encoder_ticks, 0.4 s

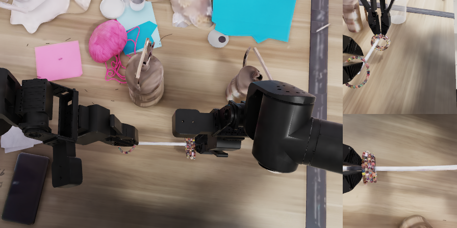R joints -101 -46 105 -126 -51 54 38, 359 -73 79, -5 30 -95, 99 17 0, 7. L joints -70 69 -74 -125 -8 -24 -54, 335 81 152, 5 -60 -80, -20 78 -60, 10. Camera 147 -30 974, 29 4 -96, 13 -99 0
901,1529,3245,619,1464,2664,2477,7,1256,2834,1210,622,1961,1776,1431,10

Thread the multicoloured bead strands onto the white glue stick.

901,1529,3245,619,1464,2664,2477,0,1262,2761,1196,623,1939,1839,1422,0
